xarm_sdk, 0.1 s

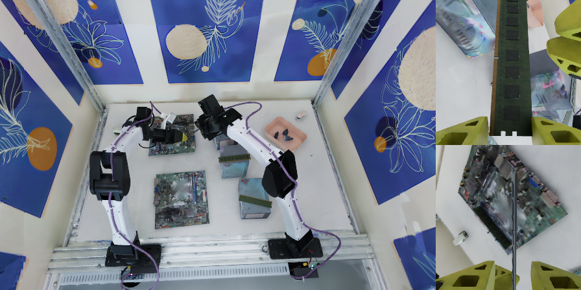R 458 47 186, 43 42 -80, -63 -50 -60, 23. L 430 118 156, 9 -90 -42, -42 -42 81, 26. Camera -131 5 1002, 53 -3 -85, -4 -100 1
right.set_servo_cartesian([457.8, 47.0, 185.8, -143.2, 2.9, -49.2])
right.set_gripper_position(212)
left.set_servo_cartesian([429.7, 118.3, 156.1, 117.8, -24.4, -6.5])
left.set_gripper_position(237)

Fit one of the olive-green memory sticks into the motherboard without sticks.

right.set_servo_cartesian([457.9, 45.2, 183.8, -143.4, 2.7, -49.5])
right.set_gripper_position(205)
left.set_servo_cartesian([429.5, 118.4, 156.0, 117.7, -24.3, -6.5])
left.set_gripper_position(1)
